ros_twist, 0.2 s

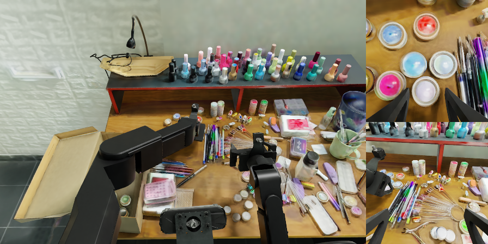R 446 -227 158, 95 1 -32, 1 -100 1, 99. L 618 -67 25, 46 -17 -87, -31 -95 2, 47. Camera -42 19 855, 66 -4 -75, -9 -100 -2

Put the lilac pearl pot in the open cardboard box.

right_twist: {linear: {x: 0.000, y: 0.000, z: 0.000}, angular: {x: 0.00, y: 0.00, z: 0.00}}
right_gripper: {position: 0.099}
left_twist: {linear: {x: 0.007, y: -0.003, z: -0.001}, angular: {x: 0.00, y: 0.00, z: 0.00}}
left_gripper: {position: 0.046}
